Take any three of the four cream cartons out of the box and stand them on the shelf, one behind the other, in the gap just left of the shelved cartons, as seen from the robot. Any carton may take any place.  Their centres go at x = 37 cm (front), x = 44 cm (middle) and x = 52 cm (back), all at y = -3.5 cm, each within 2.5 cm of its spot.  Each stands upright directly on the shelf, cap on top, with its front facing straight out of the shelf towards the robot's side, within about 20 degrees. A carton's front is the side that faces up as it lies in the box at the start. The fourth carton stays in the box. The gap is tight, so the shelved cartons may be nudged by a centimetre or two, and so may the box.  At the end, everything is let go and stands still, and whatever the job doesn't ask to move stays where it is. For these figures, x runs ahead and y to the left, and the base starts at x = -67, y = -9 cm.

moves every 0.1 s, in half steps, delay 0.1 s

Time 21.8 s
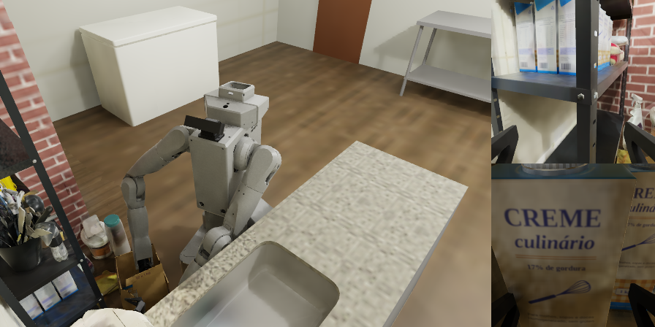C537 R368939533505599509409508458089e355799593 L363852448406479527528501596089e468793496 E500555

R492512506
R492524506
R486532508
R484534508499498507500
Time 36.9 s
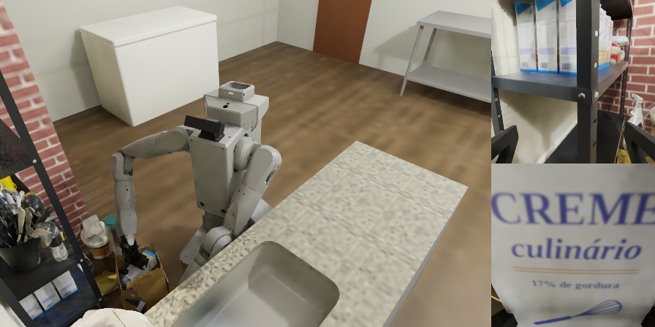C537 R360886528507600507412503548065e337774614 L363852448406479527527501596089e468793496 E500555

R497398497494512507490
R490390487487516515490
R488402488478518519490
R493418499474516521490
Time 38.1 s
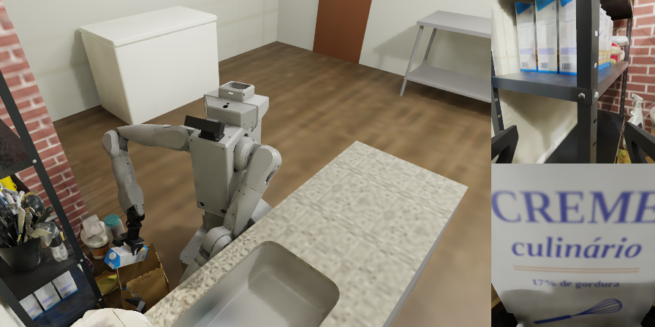C537 R353849518471588461419500559065e331751626 L363852448406479527527501596089e468793496 E500555

R470470454477500517490
R471470452476500515490
R469464442470500520490e498506486
R463454433463500526490
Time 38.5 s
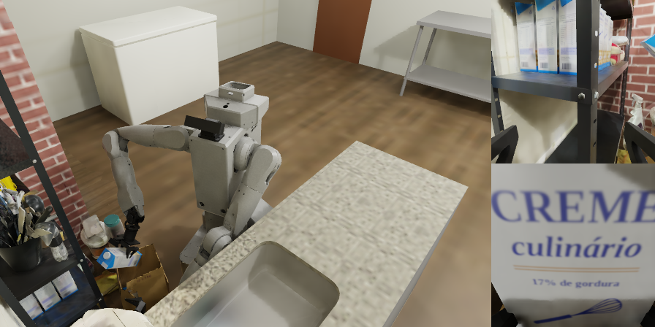C537 R349846511464579451418499558065e331752626 L363852448406479527527501596089e468793496 E500555

R463442429461500526490
R466436430460500527490
R471442441461502526490
R477450449463502526490
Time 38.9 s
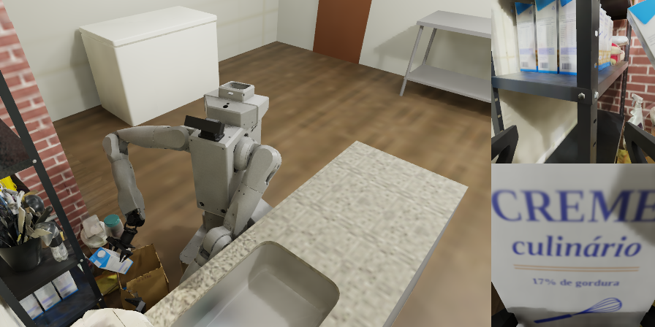C537 R343839501454561435418499557065e331754624 L363852448406479527527501596089e468793496 E500555

R480452452462502524490
R485452452462502524490
R485450452461502525490
R487448453461502525490
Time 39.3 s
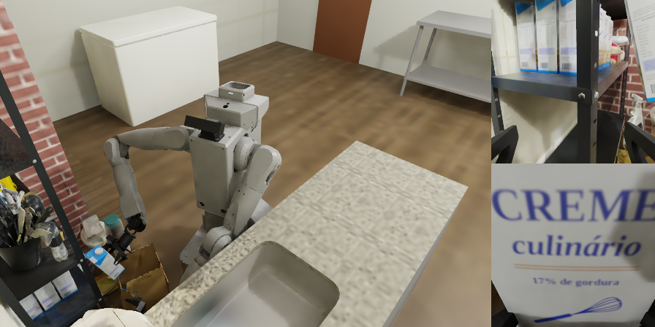C537 R339832492444535425419498559065e332761620 L363852448406479527527501596089e468793496 E500555

R488446455461502525490
R492454464465502520490
R497462470472500515490
R501470482482500508490
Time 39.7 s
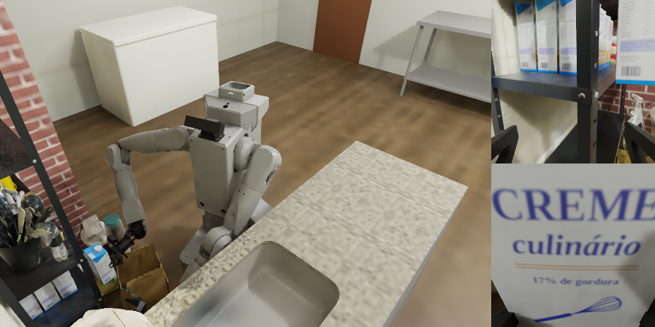C537 R337827486439514422421499561065e334766617 L363852448406479527527501596089e468793496 E500555

R501474488487498506490e506514504
R499474492491498504490e504508505
R500478491491498504490
R501480493491498504490
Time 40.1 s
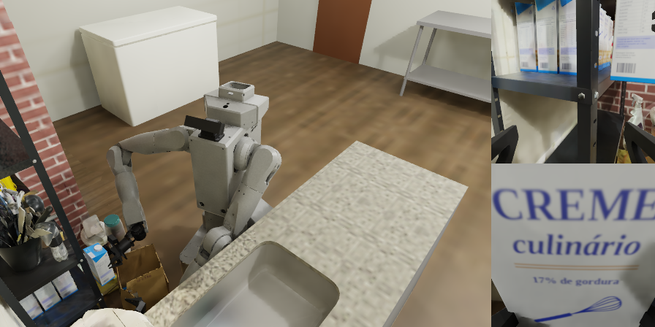C537 R337827486439512422421499562065e335769617 L363852448406479527527501596089e468793496 E500555

R500476491491498504490
R500478491493498503490
R499486494
R498490495
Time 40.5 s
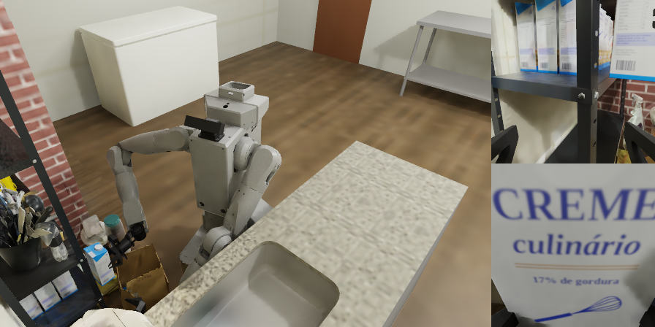C537 R337825485439510421421500561065e335769617 L363852448406479527527501596089e468793496 E500555

R499496498
hold
hold
hold
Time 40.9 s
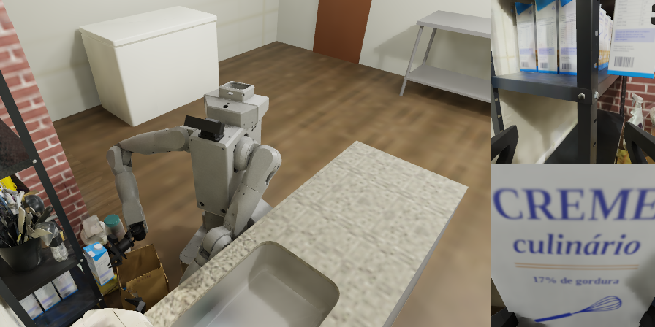C537 R337824485439508421421500561065e335768617 L363852448406479527527501596089e468793496 E500555

hold
R496502500
R491504500
R479508497502498499490
R470510492
R457510478e508518499
R454510466502504499490e511530491
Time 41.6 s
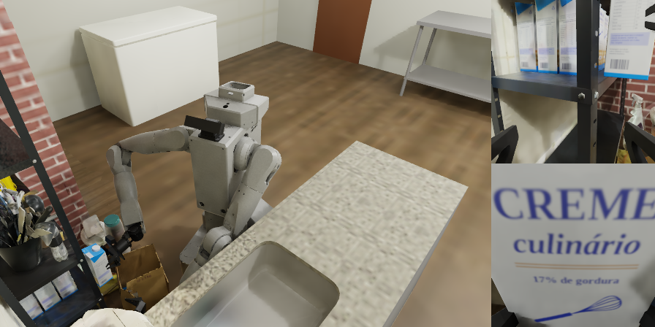C537 R334824483441509420419500559065e335768617 L363852448406479527527501596089e468793496 E500555

R461518463
R473530466
R473524466
R474510463
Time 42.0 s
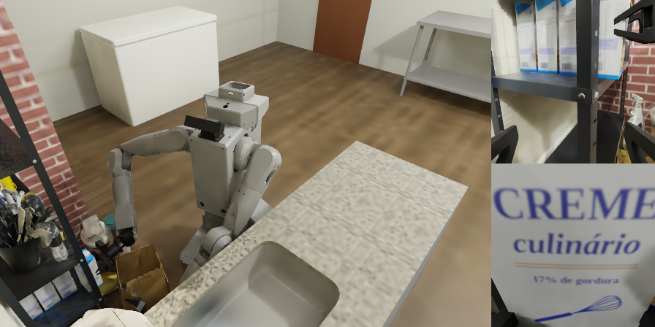C537 R325827476440510421420499560065e336772614 L363852448406479527527501596089e468793496 E500555

R478500471
R481502478
R485506482e512524492
R490510487e514524498
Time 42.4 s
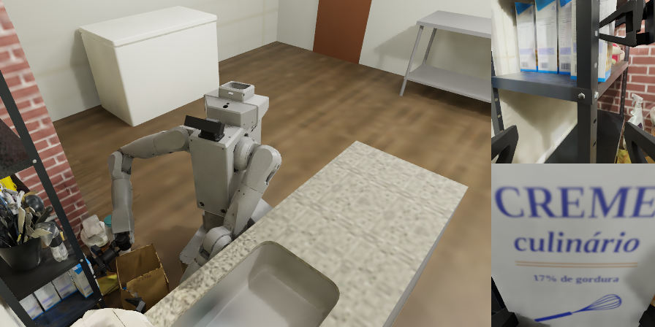C537 R322827471440510420420499560065e337775611 L363852448406479527527501596089e468793496 E500555

R494514496
R501520502
R502520504
R501522502502502495490
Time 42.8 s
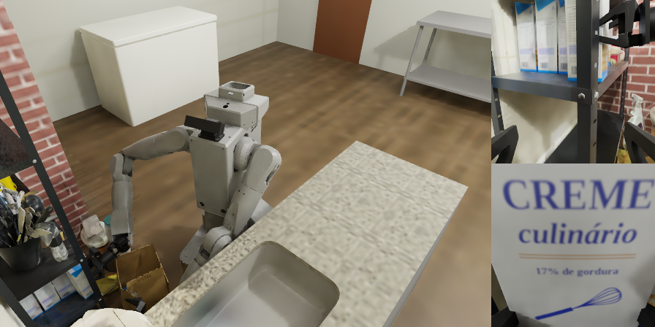C537 R321828469440509420420499560064e339778610 L363852448406479527527501596089e468793496 E500555

R503528503
R503528503
R502530505505502496490e513520505
R502534505505500496490e514522507
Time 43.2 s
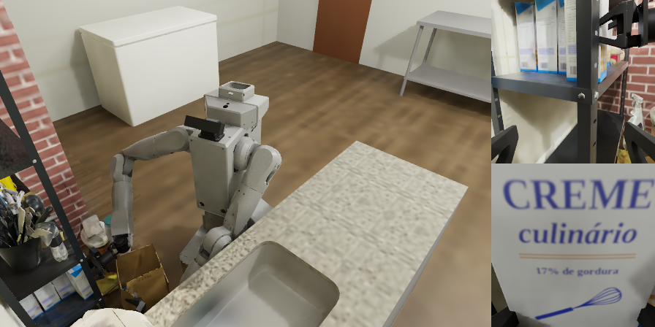C537 R321828469440509421420500560064e340779610 L363852448406479527527501596089e468793496 E500555

R504534509505500498514
R508532507506500495514
R508532507506500495511
R508542512510502493500
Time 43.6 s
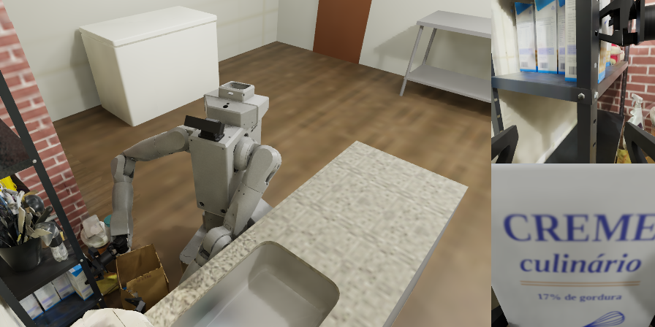C537 R320825468440505420420501560076e341780611 L363852448406479527527501596089e468793496 E500555

R509554516512502492500
R508554518512502492500
R507542515508502494500
R504530509507500497500
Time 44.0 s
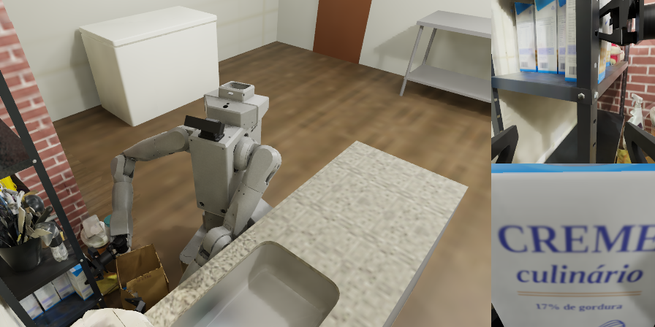C537 R320826468440507421420501560077e340780610 L363852448406479527527501596089e468793496 E500555

R502518505
R501508502
R501506502
R500504500
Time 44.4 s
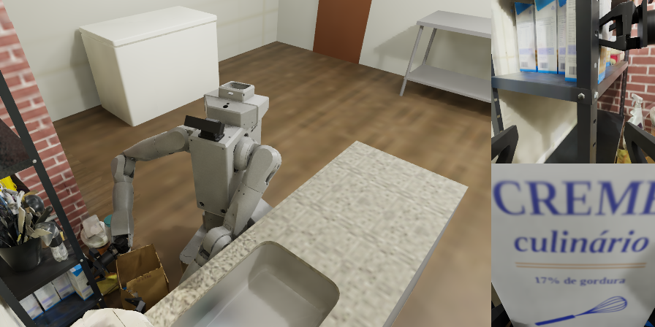C537 R321829469440510421420500560077e341780611 L363852448406479527527501596089e468793496 E500555

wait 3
R502502504
R505502506
R515504518
R521506528
R536508545
R544508557e505494544
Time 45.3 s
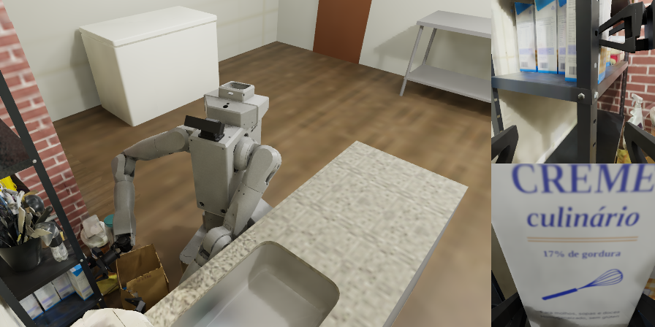C537 R324830472440510421421501561077e341780613 L363852448406479527527501596089e468793496 E500555

R535508543e509500538
R534516550502494499513
R537510558500492500513
R537502567501490502507
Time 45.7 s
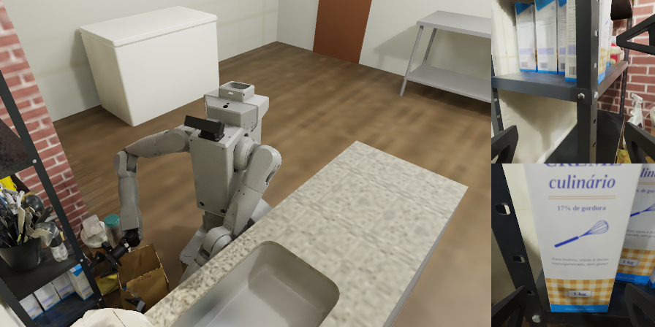C537 R332831481442510420419501559085e341778620 L363852448406479527527501596089e468793496 E500555

R522508547503494501500
R517514547506496499500e501480535
R518514553510496498500e500474538
R523524564518494492500
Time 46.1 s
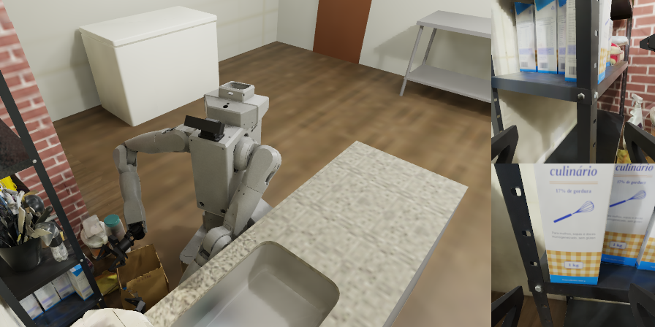C537 R337832492445512418417501556089e340771628 L363852448406479527527501596089e468793496 E500555

R520538572527494488500
R508530560529496487500
R502526552530496484500
R503524545531496481500
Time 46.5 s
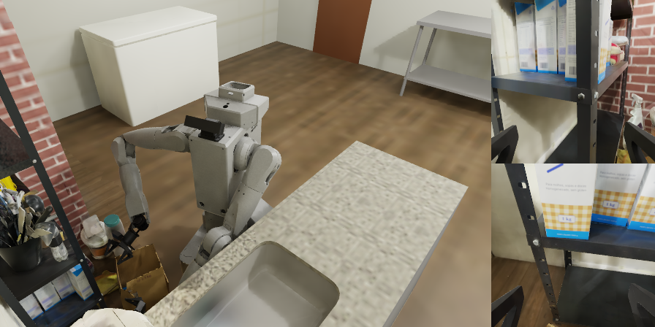C537 R340840504449533420415499553089e337762633 L363852448406479527527501596089e468793496 E500555

R500526544533496481500
R500528539535496480500
R499526536533498481500
R502526532533498481500
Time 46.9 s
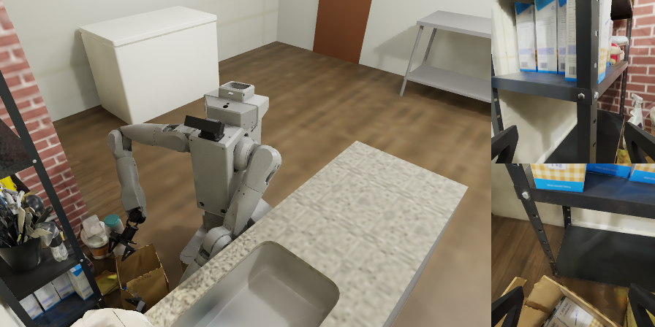C537 R341847513458559431414499551089e334752634 L363852448406479527527501596089e468793496 E500555

R504526529531496481500
R507526525531496481500
R512530527531496481500
R521532526531496481500
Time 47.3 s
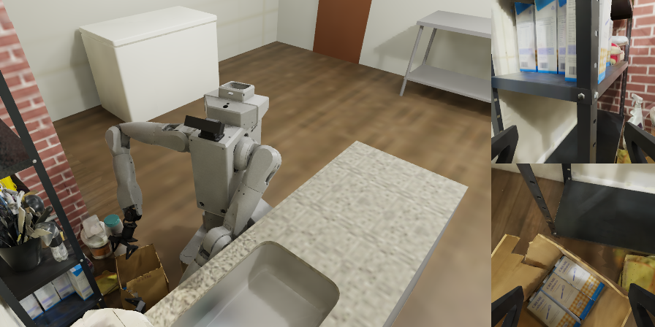C537 R344854521472581449413500549089e333749634 L363852448406479527527501596089e468793496 E500555

R525536526532496483500
R530534522532496483500
R540536519531496481500
R541538517531496481500
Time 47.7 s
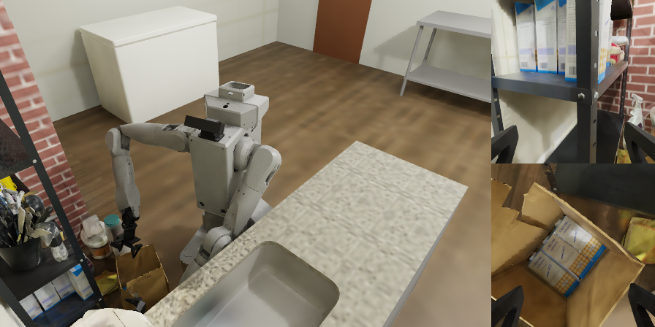C537 R349861527483593468411500546089e333752632 L363852448406479527527501596089e468793496 E500555

R536540516532496483500
R533546509530494484500
R529550506526494486500
R518562501520492491500
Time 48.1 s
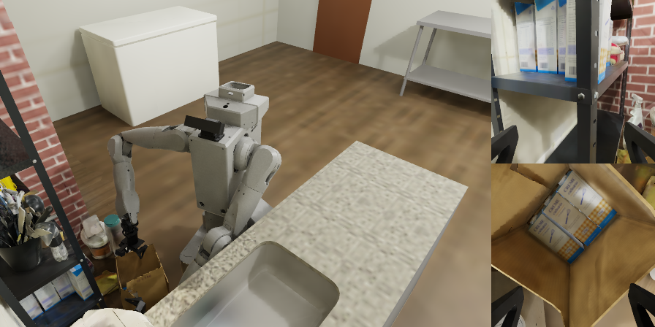C537 R357870532496600492410500543089e336763628 L363852448406479527527501596089e468793496 E500555

R510570498516488493500
R505576496512484497500e510544460
R501574493505480498500e505534458
R494574487504476498500
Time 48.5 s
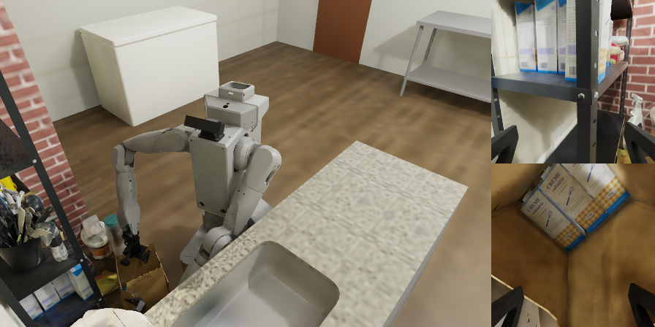C537 R359884534501600502406500534089e339772623 L363852448406479527527501596089e468793496 E500555

R484540483501488502500
R490540487501488502500
R505560496503478497500e502520462
R492576502504474500500e502522451
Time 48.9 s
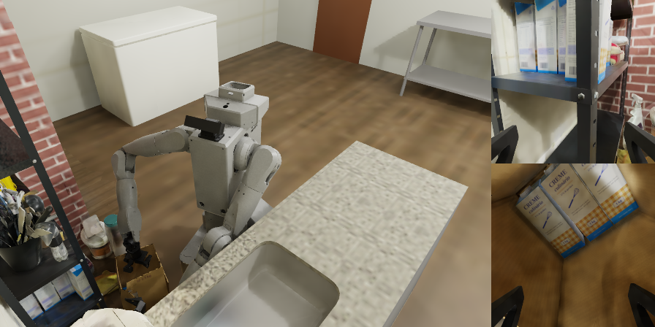C537 R358894533500600504402499522089e340777617 L363852448406479527527501596089e468793496 E500555

R495548489502484499500
R487540475499482503500
R493552479500476500500
R489564496505476502500e501516445
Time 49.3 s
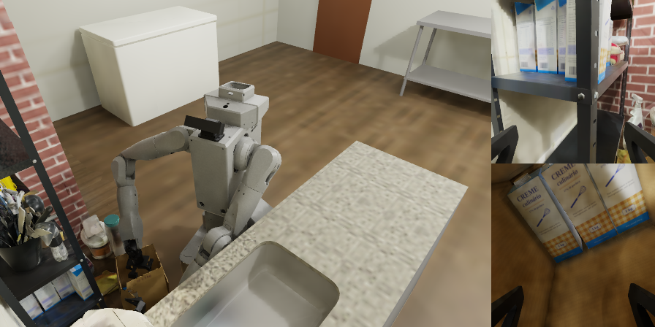C537 R357906533501600506400500507089e341781610 L363852448406479527527501596089e468793496 E500555

R497568499506472499500e502516433
R495566485505464498500
R475554461503458503492
R473544455503460503492
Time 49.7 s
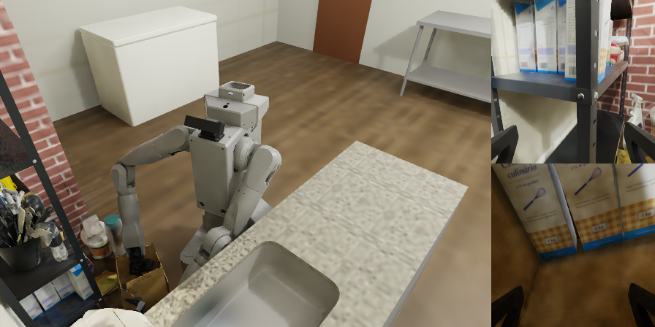C537 R355922537498599515402501481086e343785598 L363852448406479527528501596089e468793496 E500555

R481546463504464500488
R486554469504466500493
R490562474503478501495
R499564478500488500500
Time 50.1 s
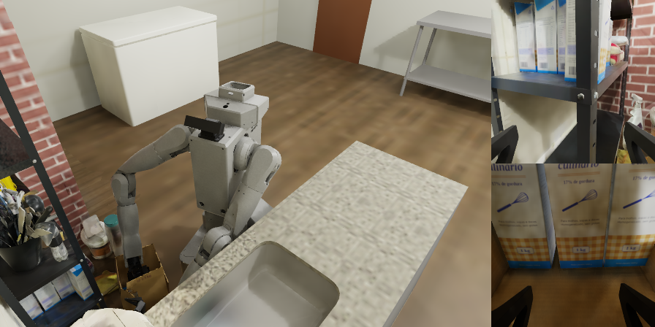C537 R352930533495598517408502461073e346789587 L363852448406479527528501596089e468793496 E500555

R503546488500494500500e538544491
R507542497e538544502
R514548511
R506546517
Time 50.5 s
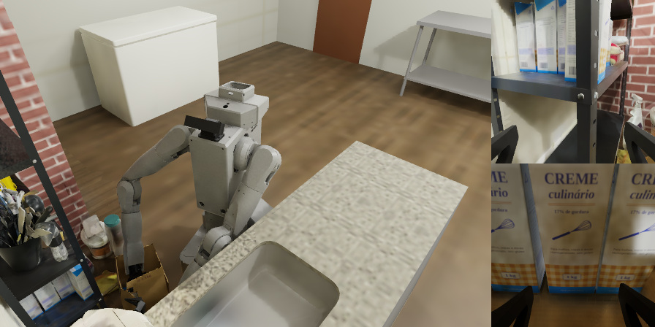C537 R352940530494598517410502457072e354797582 L363852448406479527528501596089e468793496 E500555

R509536505
R506526495
R506520493e522522501
R503518497e521520503
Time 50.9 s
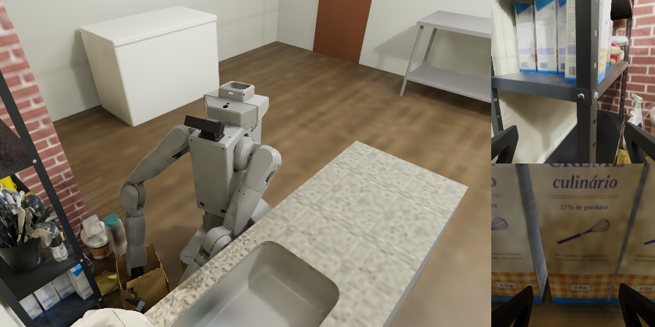C537 R353945530494598517410502457072e358801581 L363852448406479527528501596089e468793496 E500555

R504520505
R508522512
R507518506
R504512498
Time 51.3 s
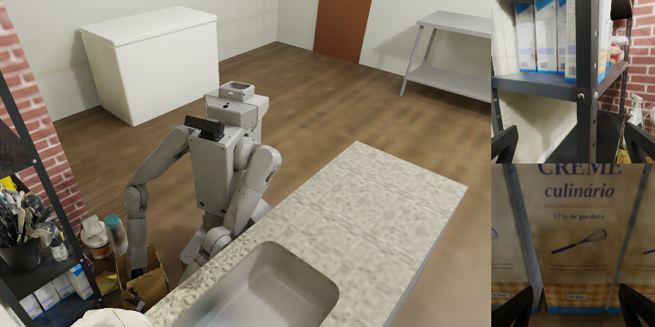C537 R352948531494598517410502457072e361803580 L363852448406479527528501596089e468793496 E500555

R504510498
R501506497
R502504499
hold
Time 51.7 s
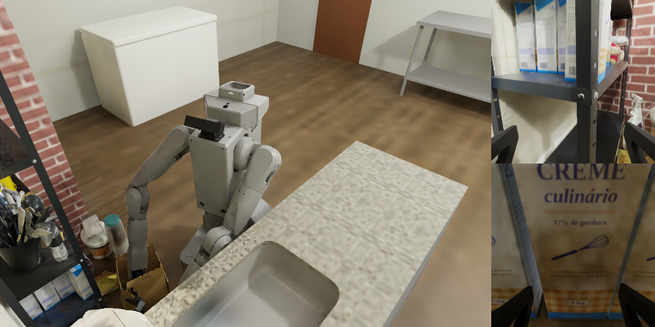C537 R353949530494598517410502457072e363805579 L363852448406479527528501596089e468793496 E500555

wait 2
R503508497
R502512495
R504518494
R506518495
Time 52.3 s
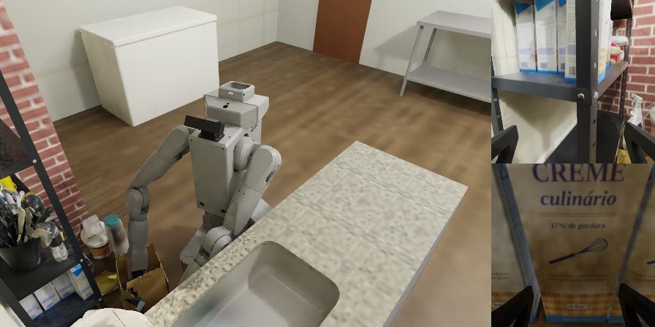C537 R352951530494598517410502457072e364805578 L363852448406479527528501596089e468793496 E500555

R505518498
R503516501
R503516501
R503518503
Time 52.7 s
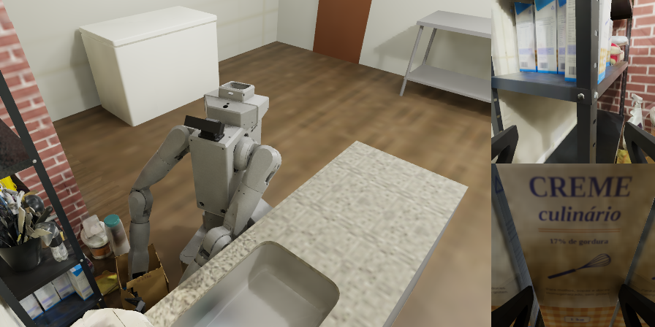C537 R353953529494598517410502457072e368807576 L363852448406479527528501596089e468793496 E500555

R505514502e519516502
R505510502e512512508
R506508508
R503504503
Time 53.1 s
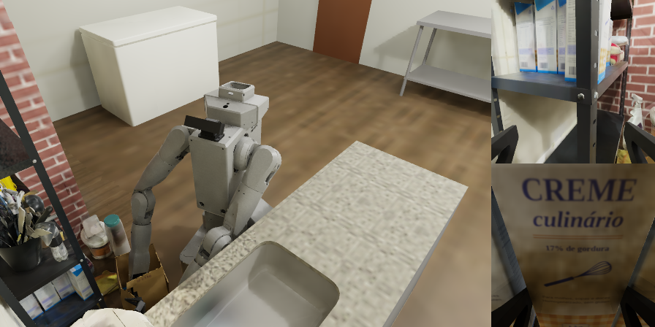C537 R353955529494598517410502457072e370809576 L363852448406479527528501596089e468793496 E500555

R503502503
hold
hold
hold
R501504502
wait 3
R500508500
R500514500
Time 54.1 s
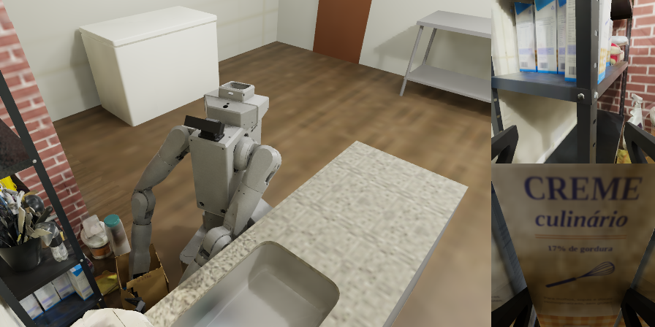C537 R353955530494598517410502457072e371810575 L363852448406479527528501596089e468793496 E500555

R499524498
R497532497
R497530497
R497526497
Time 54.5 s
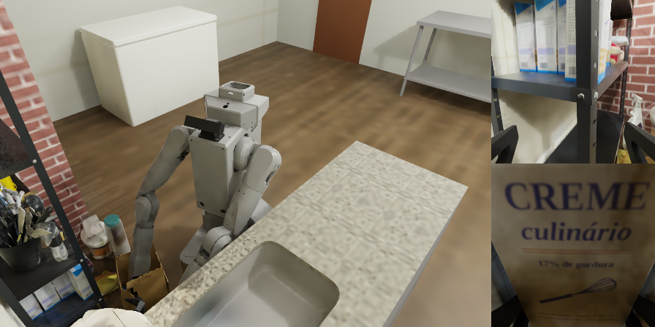C537 R353959529496598518409504458072e377812571 L363852448406479527528501596089e468793496 E500555

R499516498496498502478
R497510499496498502478
R499506498496498502484
R498506501496498502486
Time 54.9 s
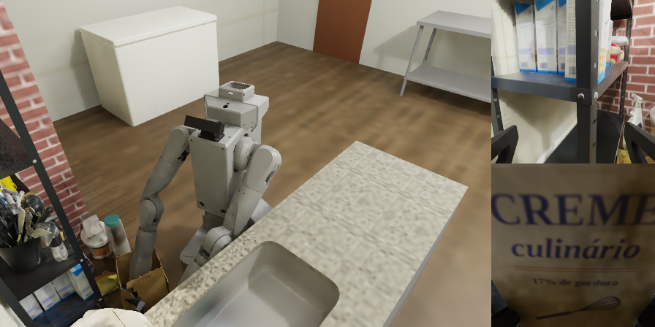C537 R353961529496598519409504458065e382814568 L363852448406479527528501596089e468793496 E500555

R496506500496498502486
R496506500496498502486
R495504498
R490502498
R487496495
R483488492
R481472491
R476456491
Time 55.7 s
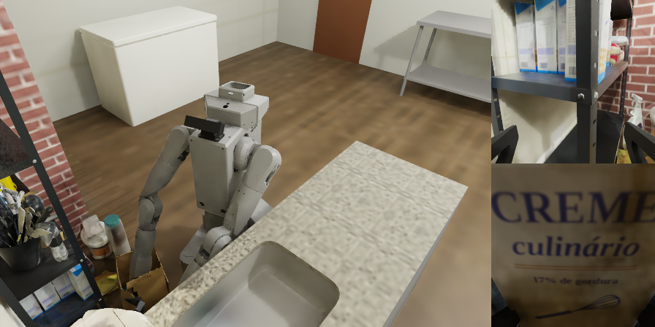C537 R353960530496598517410504456065e379813570 L363852448406479527528501596089e468793496 E500555

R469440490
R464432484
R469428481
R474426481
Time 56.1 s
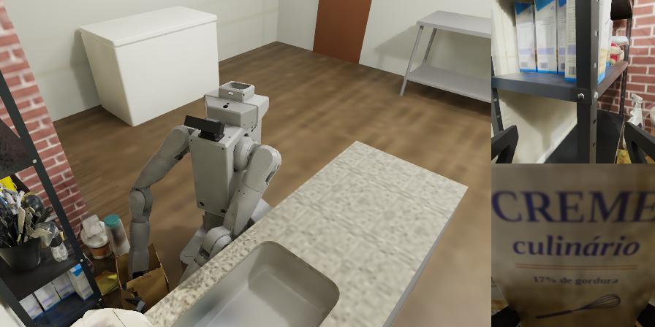C537 R354950531497598518410505456065e365806579 L363852448406479527528501596089e468793496 E500555

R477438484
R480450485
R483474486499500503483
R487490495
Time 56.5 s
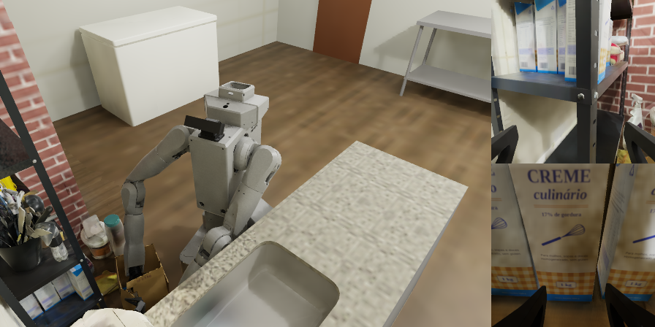C537 R351941529496598517410504457049e357800584 L363852448406479527528501596089e468793496 E500555

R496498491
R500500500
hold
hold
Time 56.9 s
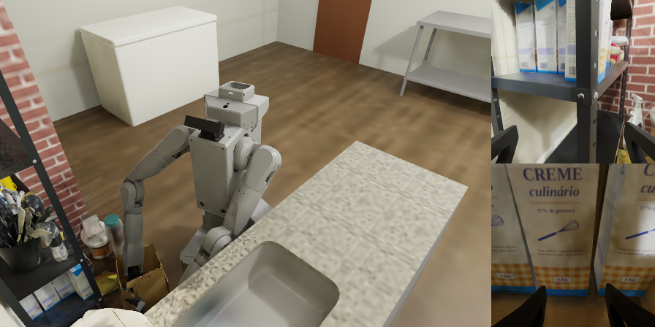C537 R352940529496598518410504457050e356799584 L363852448406479527528501596089e468793496 E500555

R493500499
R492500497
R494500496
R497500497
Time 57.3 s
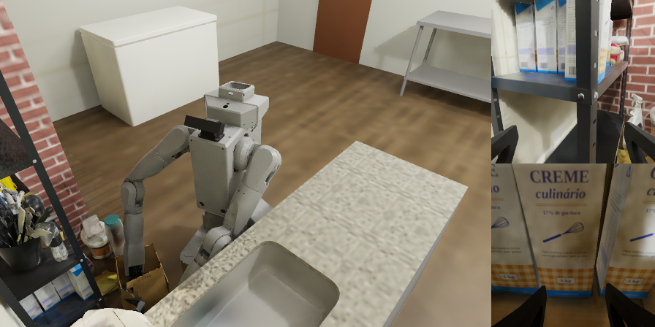C537 R352940529496598517410504457050e356800584 L363852448406479527528501596089e468793496 E500555

hold
R501508502500500500509
R502512504500500500509
R505522506498500501518
R508528507496500502514
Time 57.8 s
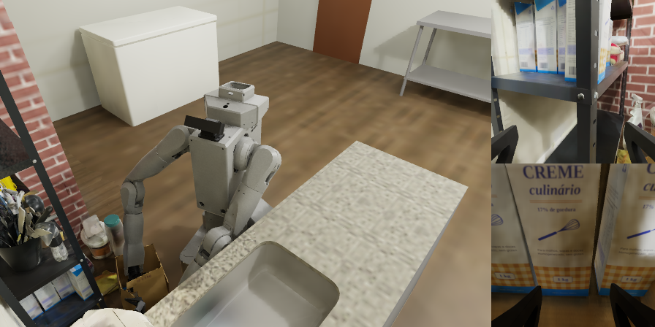C537 R351941529495598517410503457060e356800584 L363852448406479527528501596089e468793496 E500555

R514526511498500501508
R515524509
R505520502
R504518498
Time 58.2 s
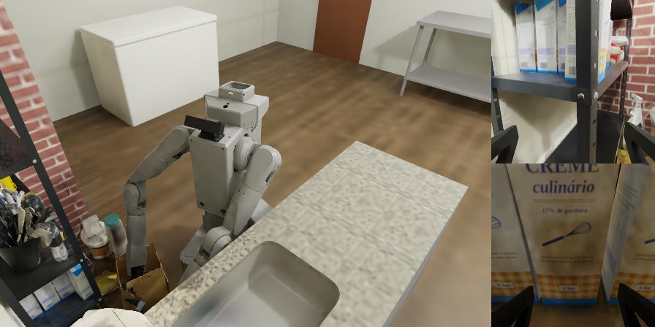C537 R352946532494598517410502457071e360803584 L363852448406479527528501596089e468793496 E500555

R505516496
R505518498
R505518498
R504512500
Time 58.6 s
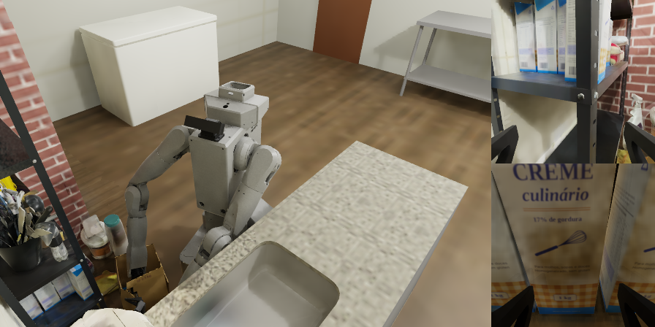C537 R352948530494598516409501458071e362804582 L363852448406479527528501596089e468793496 E500555

R506506499
R504502500
R503502503
R502502504
R501504502
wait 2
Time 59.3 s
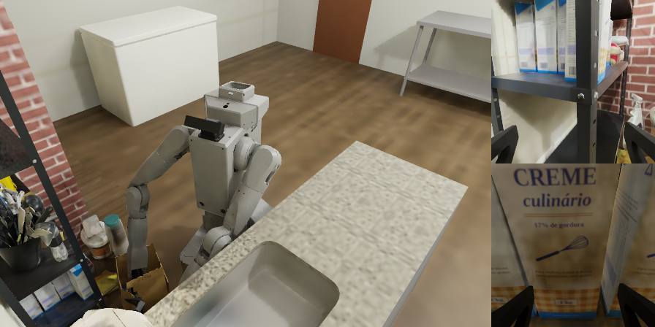C537 R352949530494599516409501457071e363805581 L363852448406479527528501596089e468793496 E500555

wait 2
R503504501
R505506502
R508510503
R509514505
R508512503500498500500
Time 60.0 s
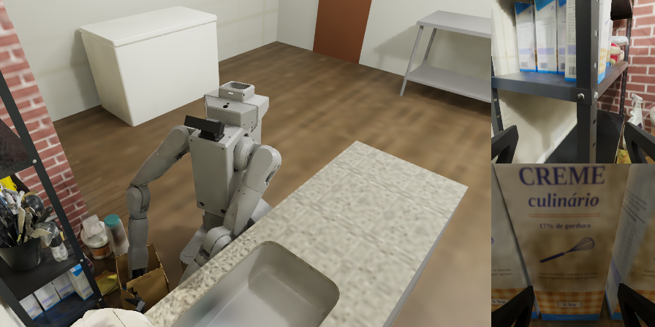C537 R353950531494599516410502457071e363805581 L363852448406479527528501596089e468793496 E500555

R507510501
R504510500
R502506499
hold
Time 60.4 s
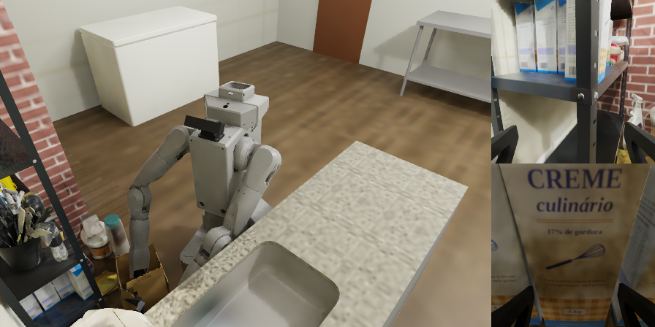C537 R355951531494599516410502457071e365806581 L363852448406479527528501596089e468793496 E500555

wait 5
R497502499
R497504497
R497508497
R498512495
